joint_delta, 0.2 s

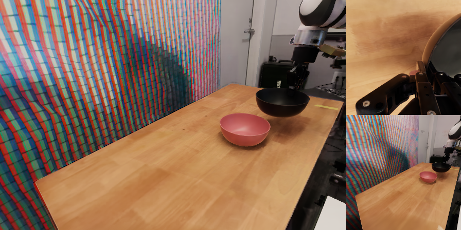R joints 1 -3 -18 -147 16 142 -24, 427 -102 135, 4 19 -98, 10 98 19, 4. Camera 193 687 408, 70 -57 -43, -66 -75 -7

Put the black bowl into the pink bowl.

R528498530517511480554496
